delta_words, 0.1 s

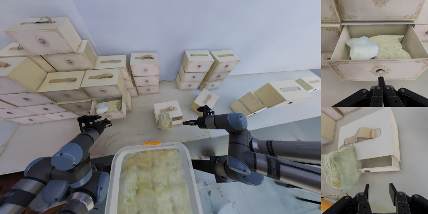R 213 617 221, -49 83 25, 87 46 19, 42. L -342 576 220, -12 68 72, 99 -1 17, 0. Camera 785, 4 87 49, 100 -4 0

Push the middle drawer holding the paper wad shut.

R right 0 open 1 L left 3 up 1 away 11 tipaway 0 close 1
